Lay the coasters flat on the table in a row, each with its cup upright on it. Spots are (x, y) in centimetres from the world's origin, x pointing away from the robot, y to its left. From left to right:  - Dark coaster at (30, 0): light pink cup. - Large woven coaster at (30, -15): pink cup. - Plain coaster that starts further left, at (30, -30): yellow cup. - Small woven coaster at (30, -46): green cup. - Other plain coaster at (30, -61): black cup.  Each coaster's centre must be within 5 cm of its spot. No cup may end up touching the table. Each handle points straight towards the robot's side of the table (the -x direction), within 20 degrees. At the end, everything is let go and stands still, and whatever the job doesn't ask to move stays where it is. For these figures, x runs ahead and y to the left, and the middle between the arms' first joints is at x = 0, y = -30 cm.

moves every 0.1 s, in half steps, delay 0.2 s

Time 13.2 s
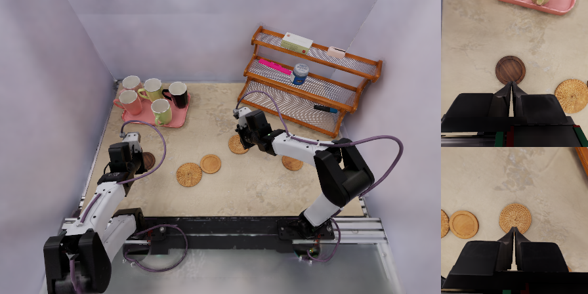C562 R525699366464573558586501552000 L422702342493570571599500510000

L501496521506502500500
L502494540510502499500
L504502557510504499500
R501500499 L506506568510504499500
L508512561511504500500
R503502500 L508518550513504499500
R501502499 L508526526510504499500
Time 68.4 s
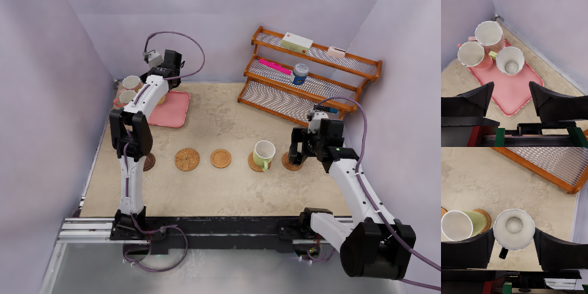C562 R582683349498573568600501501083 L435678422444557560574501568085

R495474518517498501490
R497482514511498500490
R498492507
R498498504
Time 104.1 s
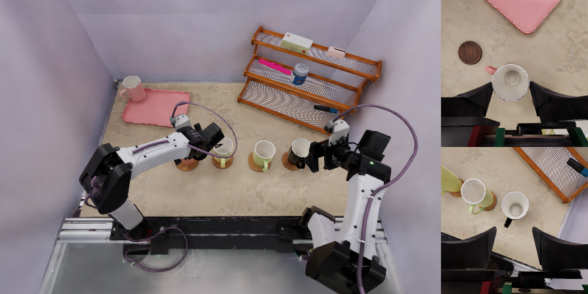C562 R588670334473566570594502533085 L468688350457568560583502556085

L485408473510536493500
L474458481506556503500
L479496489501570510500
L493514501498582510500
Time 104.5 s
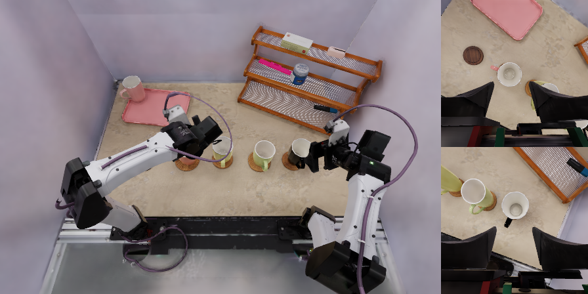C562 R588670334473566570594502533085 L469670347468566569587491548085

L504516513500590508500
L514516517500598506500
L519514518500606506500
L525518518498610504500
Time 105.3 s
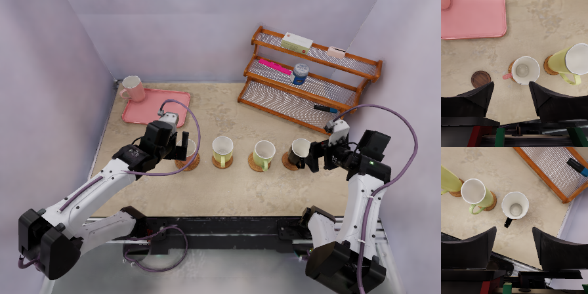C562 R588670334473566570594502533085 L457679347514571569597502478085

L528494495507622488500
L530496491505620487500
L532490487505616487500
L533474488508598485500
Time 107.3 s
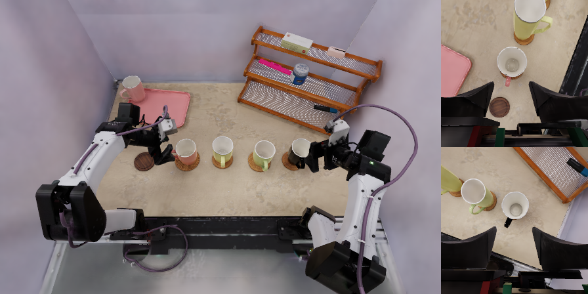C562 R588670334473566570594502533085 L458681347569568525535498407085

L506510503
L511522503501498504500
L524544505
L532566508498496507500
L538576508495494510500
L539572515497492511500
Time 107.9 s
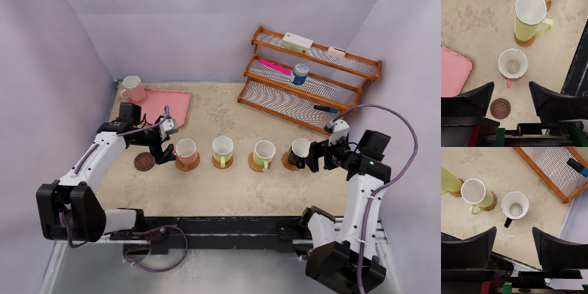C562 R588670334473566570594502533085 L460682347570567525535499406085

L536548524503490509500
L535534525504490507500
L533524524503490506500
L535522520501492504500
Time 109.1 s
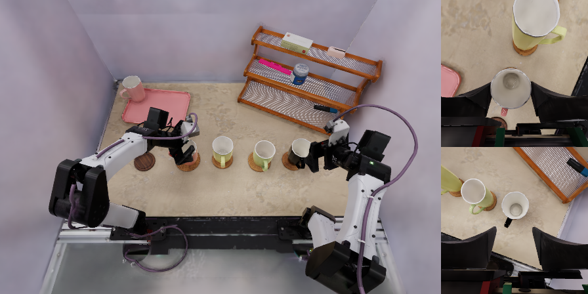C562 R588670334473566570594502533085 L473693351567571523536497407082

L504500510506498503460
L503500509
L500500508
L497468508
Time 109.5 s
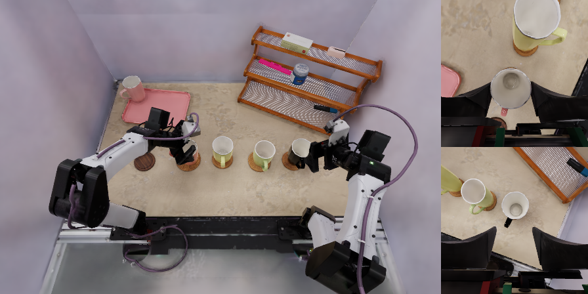C562 R588670334473566570594502533085 L474693351566571524537497407082

L496436507504498502490
L494426508507492499490
L497426506510486496490
L494446497507468493490
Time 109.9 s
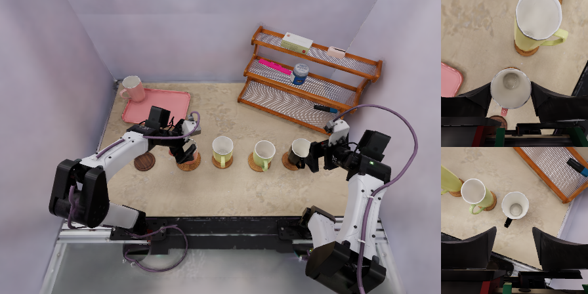C562 R588670334473566570594502533085 L473691352565572526539498408082

L495464494503452494490
L493484496500438494490
L490498501496426496490
L486502511499420496490
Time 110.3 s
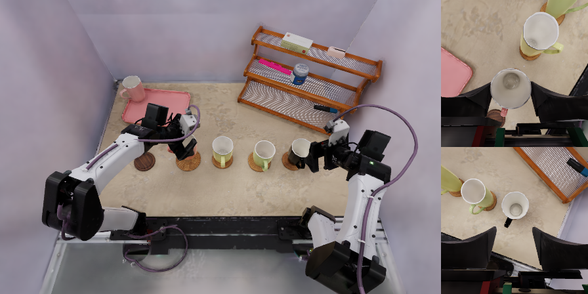C562 R588670334473566570594502533085 L473684353560571537551501414082

L484498521502414496490
L481492523507412496490
L479484525509410495490
L475480523511408495490
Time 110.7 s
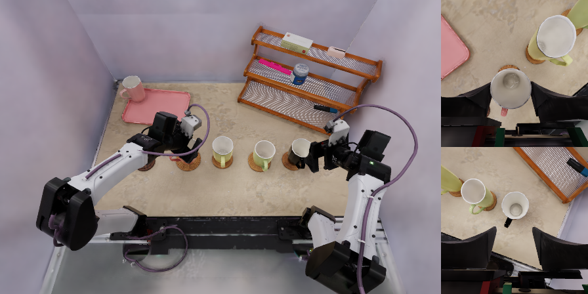C562 R588670334473566570594502533085 L473687351544574551576499435082

L472480523511408495490
L471480522511408498490
L470482523509406497490
L470480523508408500490
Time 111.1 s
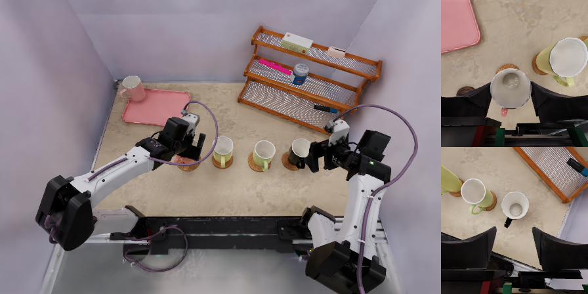C562 R588670334473566570594502533085 L472687352522574564595500467082

L468474522510410499490
L466474516511426500490
L464478509510440502490
L464480506508460506490
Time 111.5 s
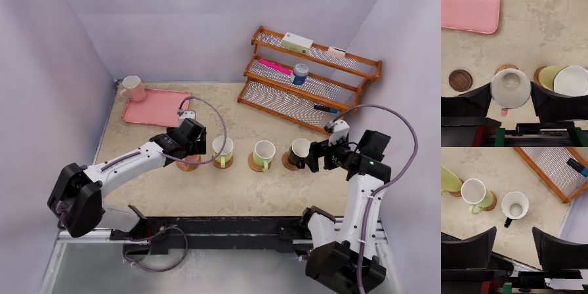C562 R588670334473566570594502533085 L472687353497574568600500504082

L469482505507474507490
L474480505507484507490
L477480505507488507490
L480480505507492507490
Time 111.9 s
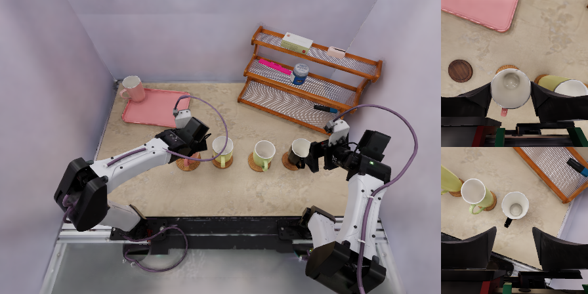C562 R588670334473566570594502533085 L470687354486573567598499522082

L481480506507492507490
L484480507505494506490
L489484505504496504490
L493488504
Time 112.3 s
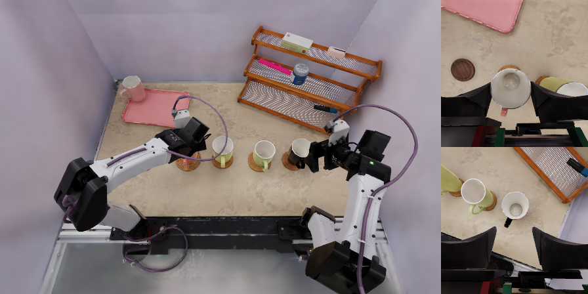C562 R588670334473566570594502533085 L469687354483572567597500524082

L494494500
L496498498
hold
hold
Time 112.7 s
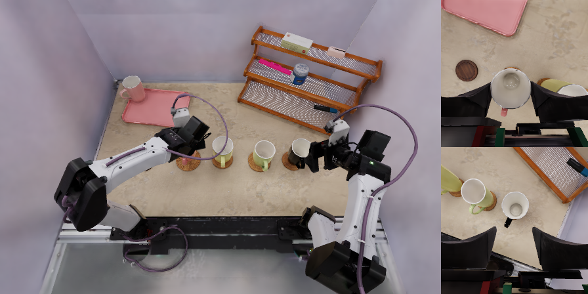C562 R588670334473566570594502533085 L468685354481571568597502526082

hold
L501508499
L503518494
L503532492
L503544492
L503550492
L503548494
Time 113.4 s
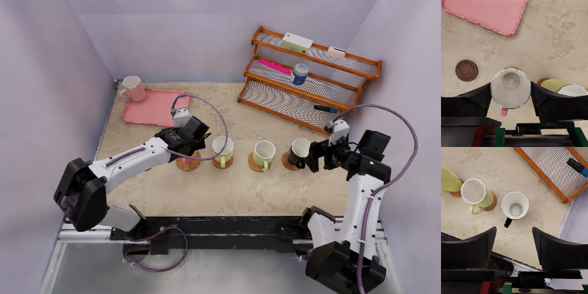C562 R588670334473566570594502533085 L468686354481570568597501526082

L504538496
L506534497
L504530496
L503530494
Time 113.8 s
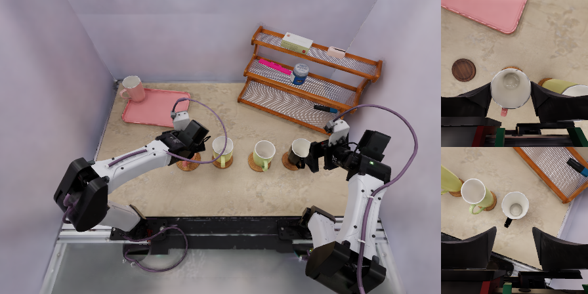C562 R588670334473566570594502533085 L468689354481570569597501526082

L502530493
L499530493
L499528493
L500520497497500503514
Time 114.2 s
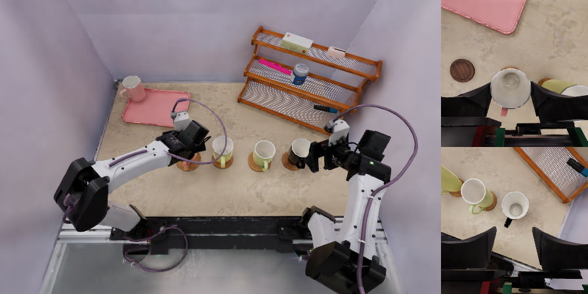C562 R588670334473566570594502533085 L468689354482570569597500526082

L501510499499500501505
L501502501501500499505
hold
L502504496
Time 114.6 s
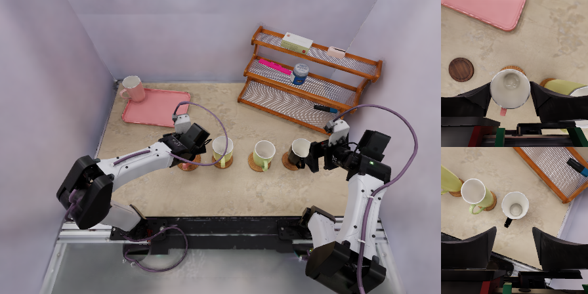C562 R588670334473566570594502533085 L468692354480570569597502526085

L502504493
L503488483497500497500
L508470473500502494500
L510446461499500496500
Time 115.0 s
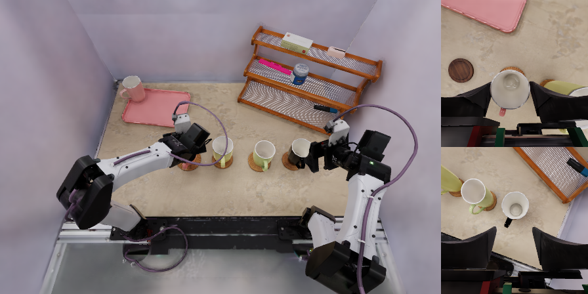C562 R588670334473566570594502533085 L468692354480569569596501527085

L507422452
L501406458
L494394467499498501500
L465420497500500506500
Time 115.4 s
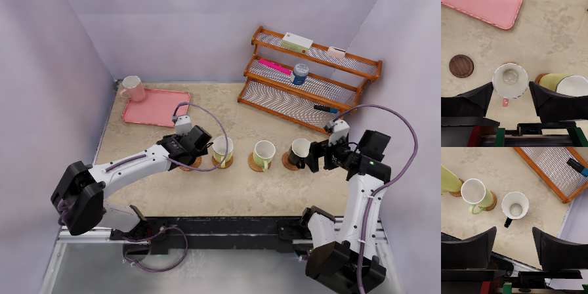C562 R588670334473566570594502533085 L471686349483569570597498525085

L438448522500504508500
L402484562497510514500
L381504595497518514500
L377514618500528511500
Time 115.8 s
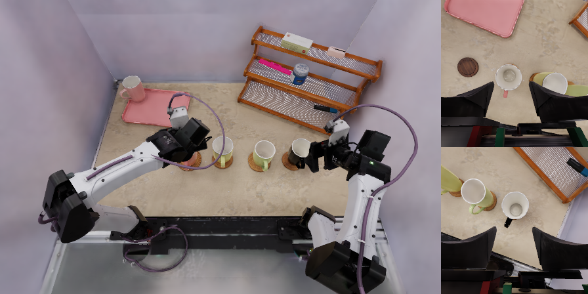C562 R588670334473566570594502533085 L468674350485567572597495525085

L386512629503538509500
L399500641507546504500
L405500650508550503500
L406496654510552502500
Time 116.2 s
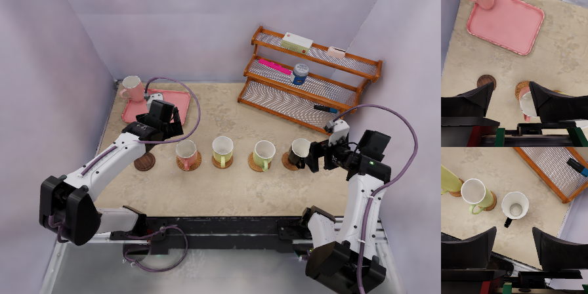C562 R588670334473566570594502533085 L445676367481568571597500525085

L409476663518552499500
L407462670524550499500
L404462667524548499500
L401468664523548498500
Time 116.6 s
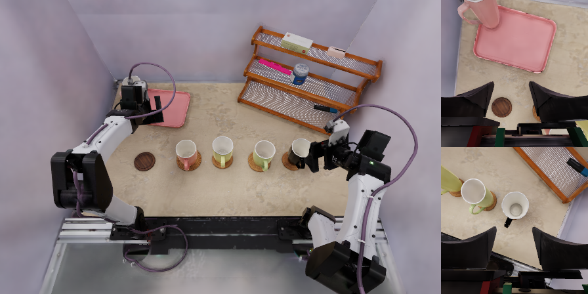C562 R588670334473566570594502533085 L425682387490569572599501513085

L397474657520546498500
L405478638518544499500
L417480619516540499500
L448486579509536497500
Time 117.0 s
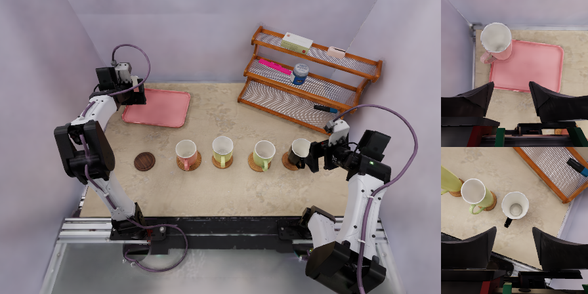C562 R588670334473566570594502533085 L406680413501562578600500499085

L471490551504530496500
L494494520500524494500
L506494503499518496500
L507494496499514496500
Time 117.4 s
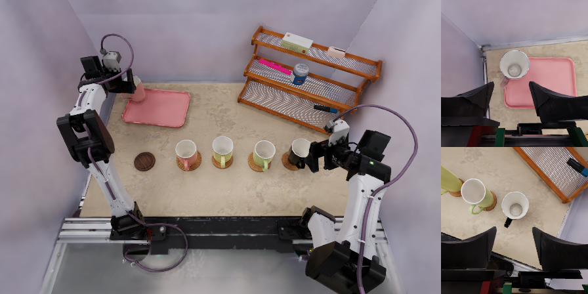C562 R588670334473566570594502533085 L395679427509558581599501489085

L503492497500512497500
L501490499500510497500
L501490499502510496500
L499490499502508496500
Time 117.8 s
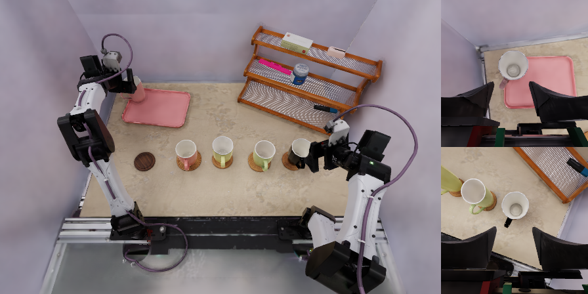C562 R588670334473566570594502533085 L396680427512558580599500486085

L497496500500506497500
L499502499
hold
L504506499
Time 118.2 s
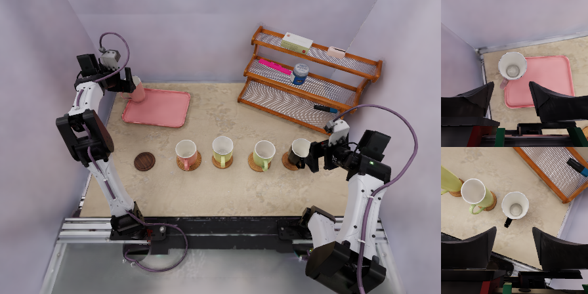C562 R588670334473566570594502533085 L396678427515557580598499482085

L503504500
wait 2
L505514506
L510524510500498500500
L514546520500494500500
L512564527501490501500
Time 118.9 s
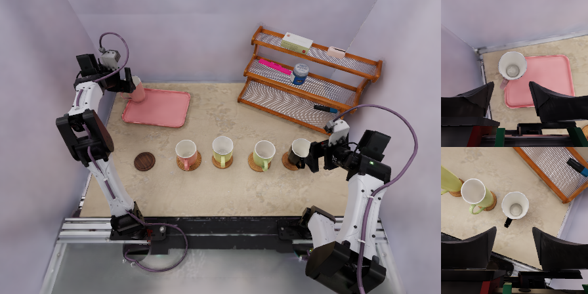C562 R588670334473566570594502533085 L396679427516558580598498481085

L516570537501488501500
L518568543501488501500
L515546549503490500500
L508520553504492502500
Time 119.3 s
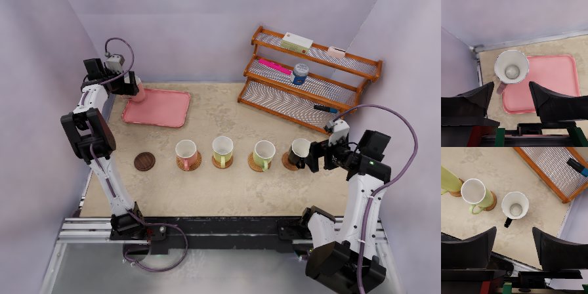C562 R588670334473566570594502533085 L397687430515559579598498483085

L502490558510492502500
L502476558510492502500
L506480547507494502500
L509490538
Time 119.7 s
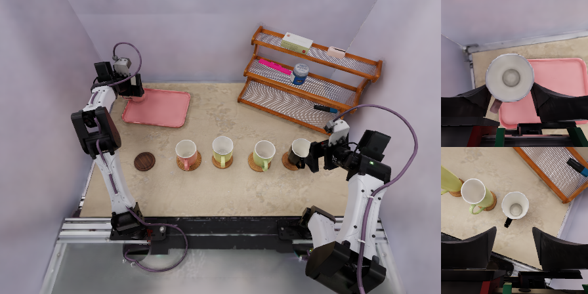C562 R588670334473566570594502533085 L399694437514559579599498484085

L509502522
L505504509496494498500
L504500502496494498460
L504494504500494500460
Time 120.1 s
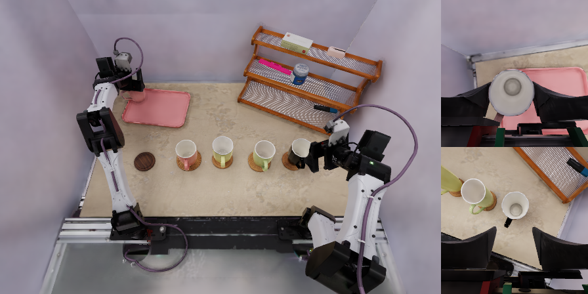C562 R588670334473566570594502533085 L399693443513557581599499484085

L504490504500494500460
L504490504501494501460
L504490504501496501460
L503492503
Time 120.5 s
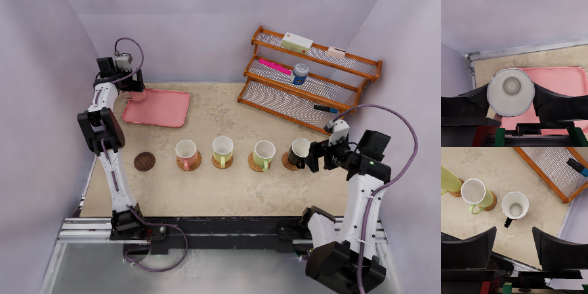C562 R588670334473566570594502533085 L399694442513558580599499485082

L503492503
L500452503
L496412501
L497386497506500500490
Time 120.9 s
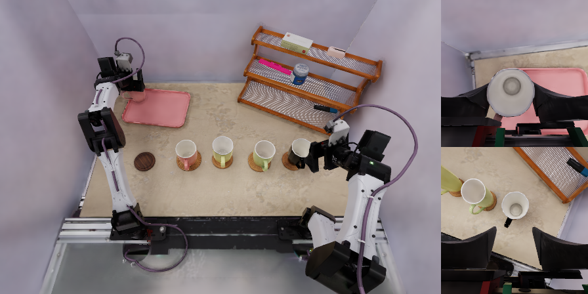C562 R588670334473566570594502533085 L399694443511559580599499487082

L496366496514500503490
L501324472523500504490
L507272446528498507490
L514268427532494505490
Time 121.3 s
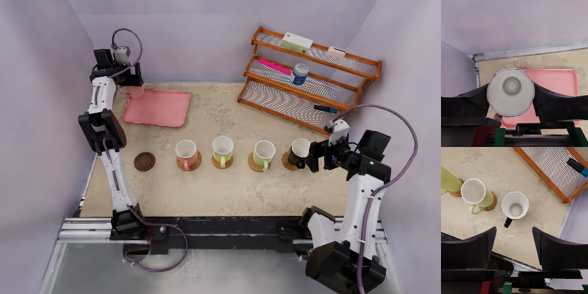C562 R588670334473566570594502533085 L400687442511561578599498488082

L514282416537488507490
L519334400535482505490
L520390399532478505490
L522438389528470504490
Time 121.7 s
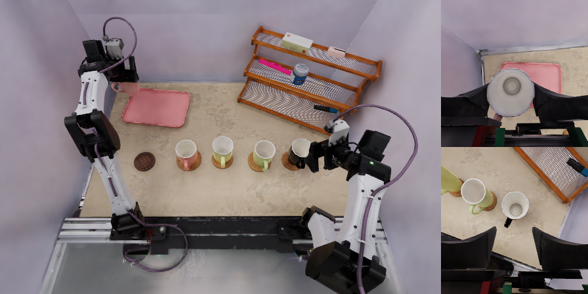C562 R588670334473566570594502533085 L402667429507560580600499492082

L521456379527466502490
L520452369530460502490
L517436369534458504490
L514428369537454504490
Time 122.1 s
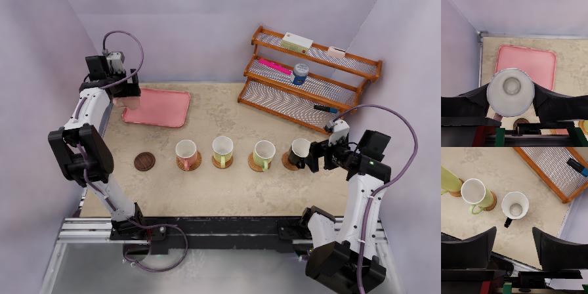C562 R588670334473566570594502533085 L408669406497563578600499504082

L514436369535454503490
L513456365531452501490
L512478360524450499490
L507504370513452499490
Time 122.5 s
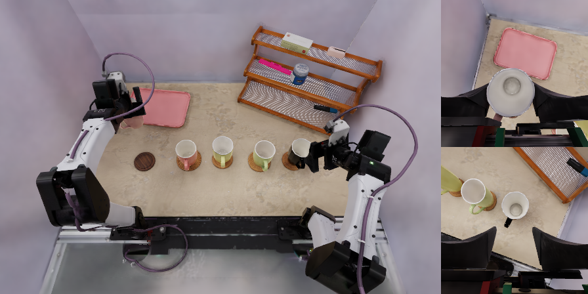C562 R588670334473566570594502533085 L415667381483559579598499522082

L505528377503454500490
L496560405496460501490
L490588425491464503490
L482580454494472503490
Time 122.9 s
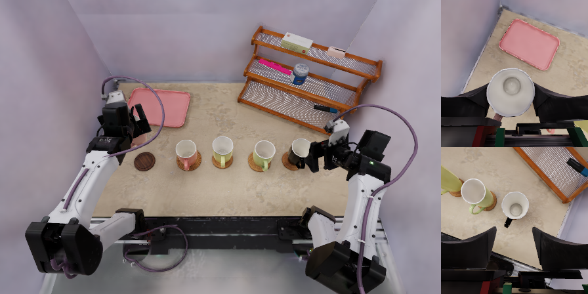C562 R588670334473566570594502533085 L420668361470556578593498537082

L478558477500478503490
L480520497508486503490
L483498508514490503490
L485490514514492503490
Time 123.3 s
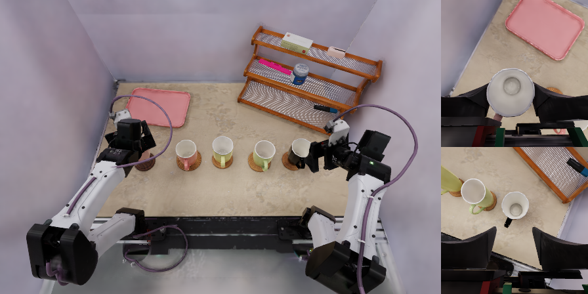C562 R588670334473566570594502533085 L420681351463562569589502546082

L487486512514492503490
L487486512514492503490
L487488512514492503490
L488488511511494503490
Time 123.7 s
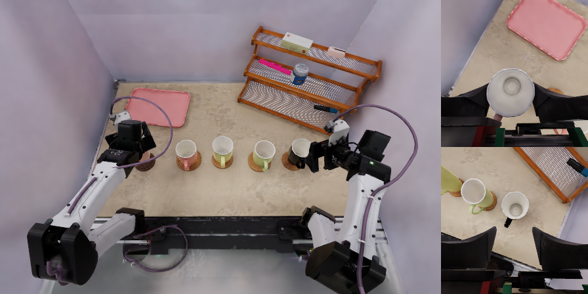C562 R588670334473566570594502533085 L420682351462562569588502547082

L491490508510496502490
L496488507507498502490
L497492506
hold
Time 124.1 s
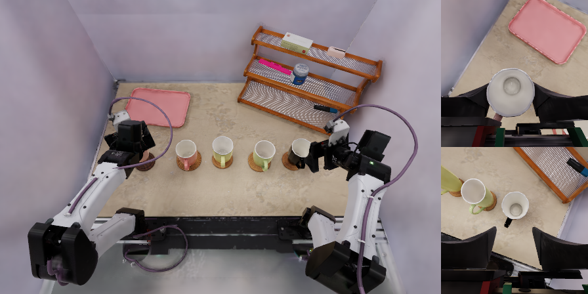C562 R588670334473566570594502533085 L419681352459559570587501549082

hold
hold
L500502497
L501502499
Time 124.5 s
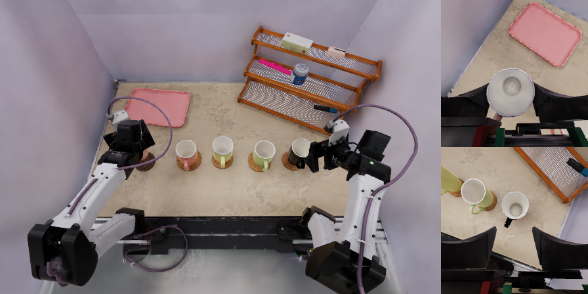C562 R588670334473566570594502533085 L418680353459557571587500550082

L501502499
L503502497
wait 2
L500502497
L500514497
L500526497497504500490
L500546497499506499490
L501558501500508500490
L504554507503508497490
L504544513506508497490
L505530520507506496490
